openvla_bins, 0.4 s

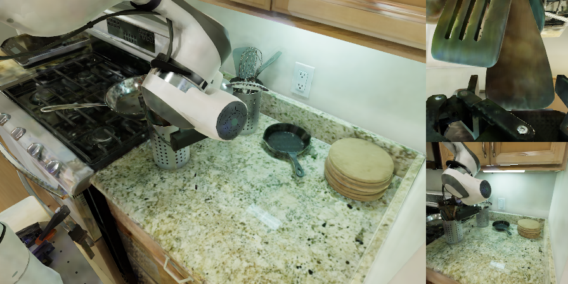R -133 -136 778, -48 -30 82, -86 34 -38, 88. Camera 706, 0 -75 -67

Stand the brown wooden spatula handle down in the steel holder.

149 127 81 128 128 128 254
